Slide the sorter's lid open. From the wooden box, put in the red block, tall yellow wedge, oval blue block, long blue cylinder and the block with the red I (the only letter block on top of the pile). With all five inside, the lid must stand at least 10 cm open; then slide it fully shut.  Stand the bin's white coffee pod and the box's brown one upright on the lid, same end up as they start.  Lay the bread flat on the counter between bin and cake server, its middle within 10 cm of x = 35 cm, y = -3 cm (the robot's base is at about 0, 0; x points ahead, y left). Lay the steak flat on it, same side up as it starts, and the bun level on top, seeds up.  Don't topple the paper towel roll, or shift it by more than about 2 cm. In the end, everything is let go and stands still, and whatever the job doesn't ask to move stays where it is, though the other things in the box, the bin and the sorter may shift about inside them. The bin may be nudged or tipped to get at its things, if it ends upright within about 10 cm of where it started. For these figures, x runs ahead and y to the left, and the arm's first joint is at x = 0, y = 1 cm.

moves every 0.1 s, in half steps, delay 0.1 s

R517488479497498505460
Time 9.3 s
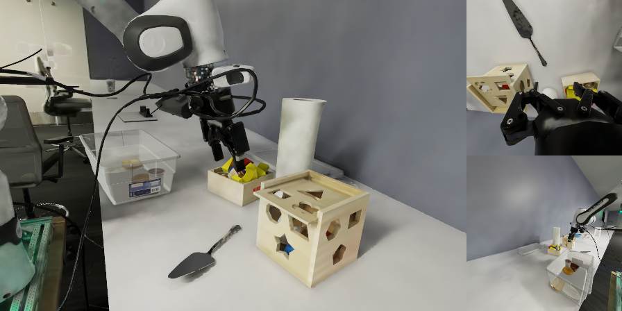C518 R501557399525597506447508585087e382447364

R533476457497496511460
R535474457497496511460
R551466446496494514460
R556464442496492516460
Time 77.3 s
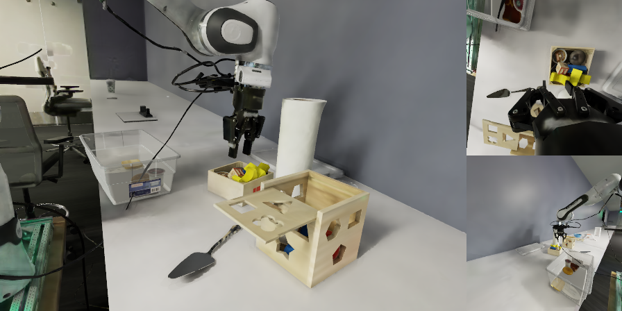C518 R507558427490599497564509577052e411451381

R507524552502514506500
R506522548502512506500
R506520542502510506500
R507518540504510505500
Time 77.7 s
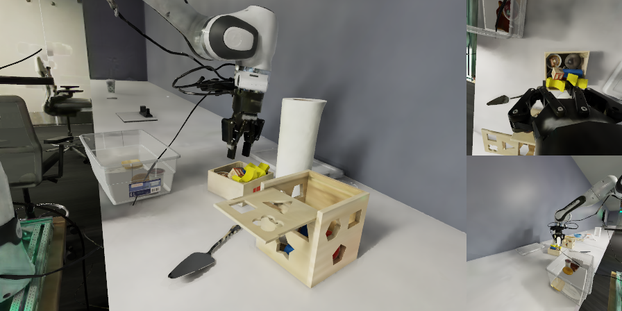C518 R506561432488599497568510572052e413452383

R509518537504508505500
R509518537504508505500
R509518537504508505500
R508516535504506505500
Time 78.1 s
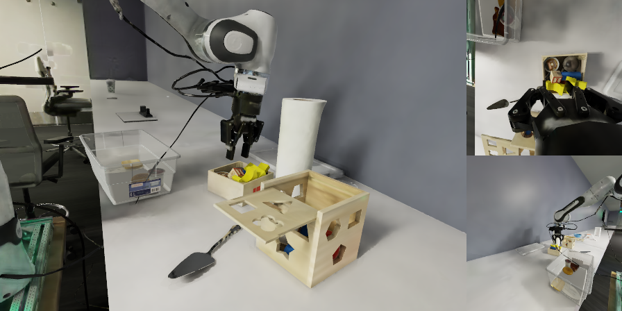C518 R506563435488599497571511570052e414453384

R508512529503504503500
R509510524
R510508522
R510508520
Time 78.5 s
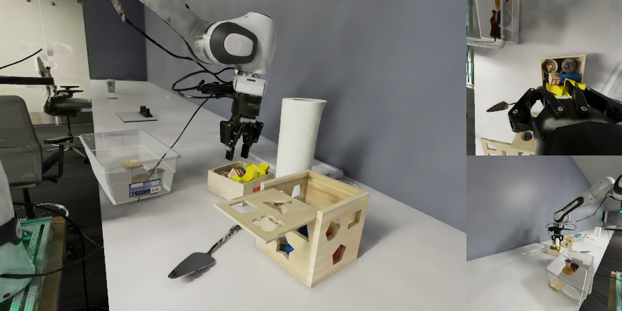C518 R506564437487599497572511569052e415453385

R510508520
R509506516
R507506510
R505502503
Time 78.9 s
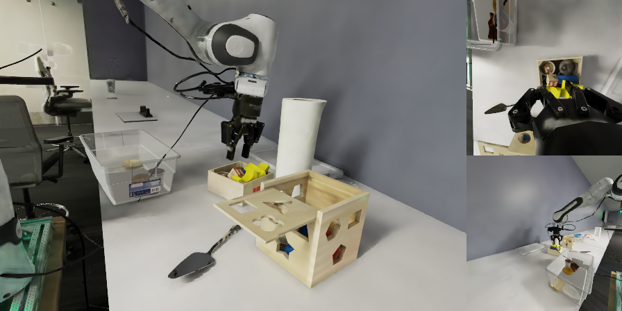C518 R506564439487599499572510569052e416454386

hold
R499496496
R496496495
R494496495
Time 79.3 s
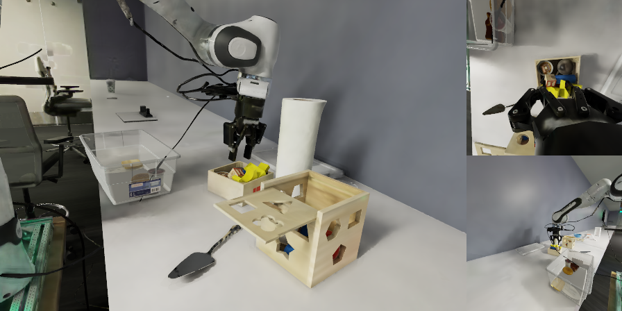C518 R508565439487599499572510568052e417455387

R493496498
R495498497
R496498499
R498498499
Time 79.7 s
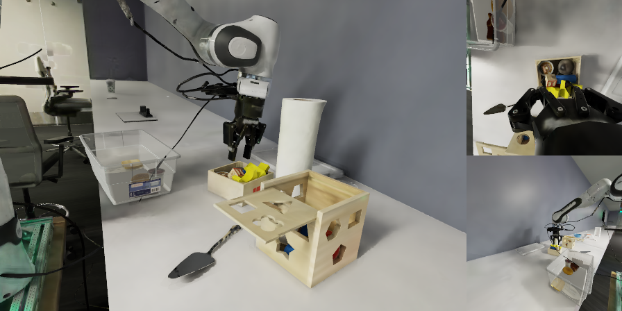C518 R507565439486599499572511568052e417455387

R498498499
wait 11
R498510499500502500491
R498518499500502500491
R496524499500502500494
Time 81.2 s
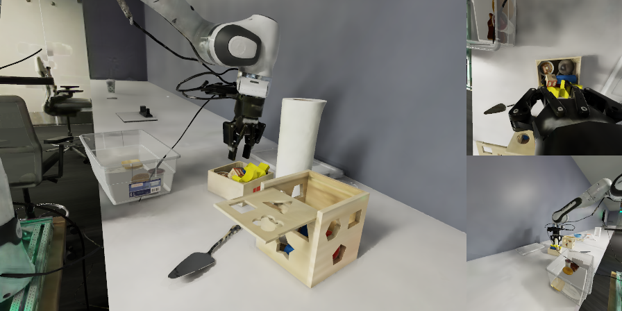C518 R507565439486599499572511569046e417455387

R496530499
R498532501
R503534503
R506528505
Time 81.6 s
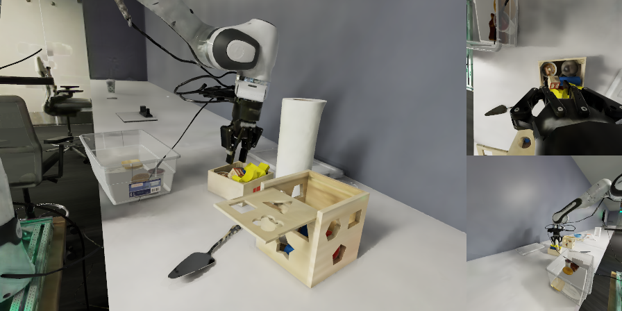C518 R505567438484599498572513568043e417455387

R505528503
R505528503
R504526501
R502526499
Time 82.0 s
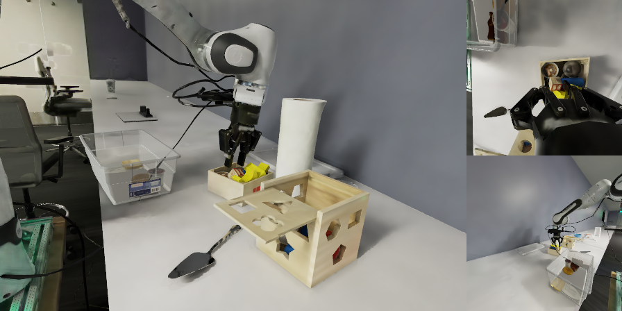C518 R504569438484599498572513568043e417455387

R502526499
R504522501
R504518501
R504516501
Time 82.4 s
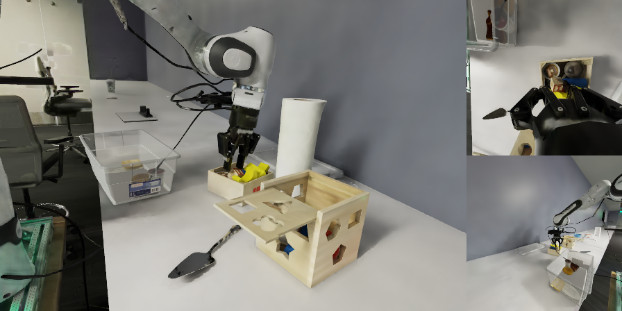C518 R503571437485599498572513568043e417455387

R504514501
R504514501
R504514501
R504514499
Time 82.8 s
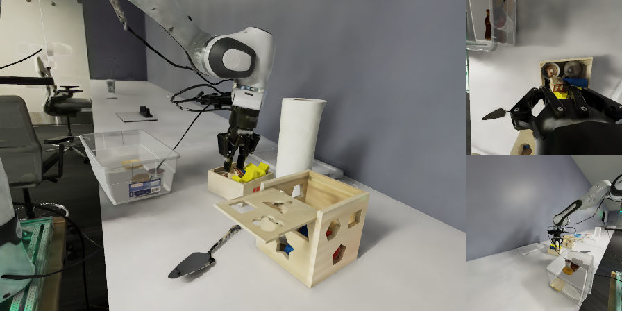C518 R504571437485599499572512568043e417455387

R502510499
R499508498
R499508496
R499506496
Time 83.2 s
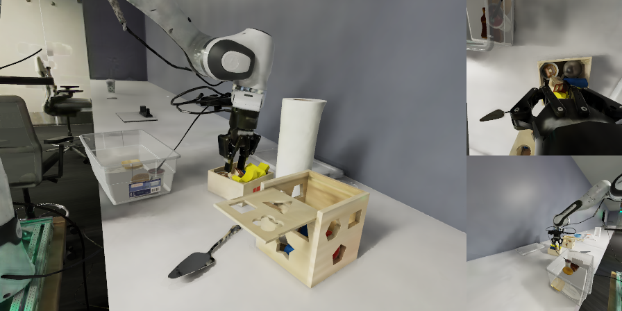C518 R504572438486599499573510568043e417455387

R499506496
R499506496
R501490498
R504474499
R512456505
R519438509
R519440509
R517448510
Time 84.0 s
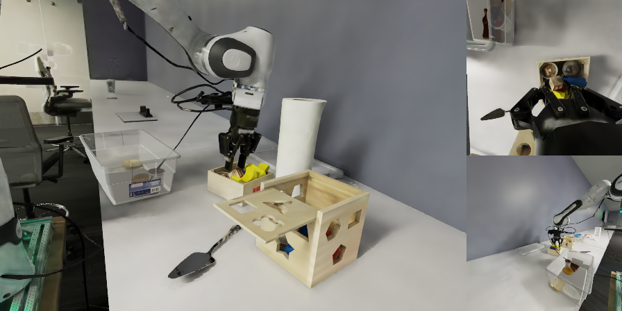C518 R505570438486599499573511568043e417455387

R512462505
R507470504
R507472502
R507472502
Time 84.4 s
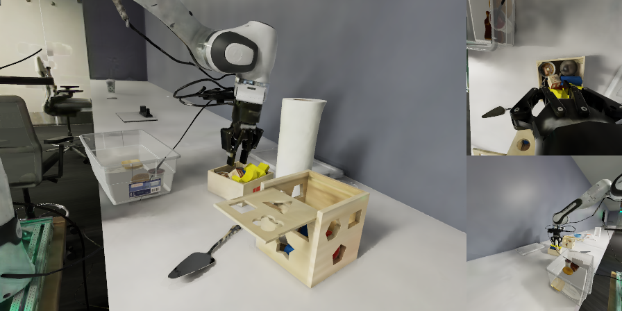C518 R506568439486599499573510568043e417454387

R507476502
R507482502
R504492499
hold
